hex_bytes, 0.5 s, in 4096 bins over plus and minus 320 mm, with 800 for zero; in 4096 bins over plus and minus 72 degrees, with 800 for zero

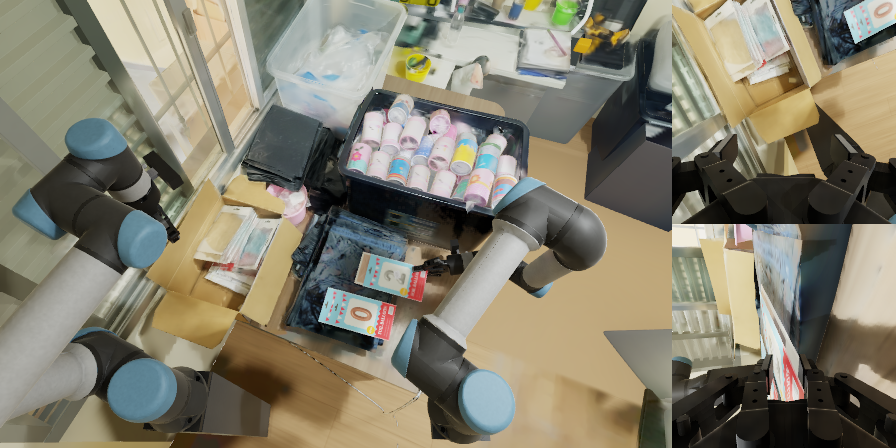R 299 1279 540, -96 26 -6, 26 97 1, 24. L -387 742 420, -1 100 1, 73 2 -69, 85. Camera 1362, 0 87 50, 100 0 0

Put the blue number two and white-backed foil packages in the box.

8017F87FB800800800FFD8357FE81780080380E004
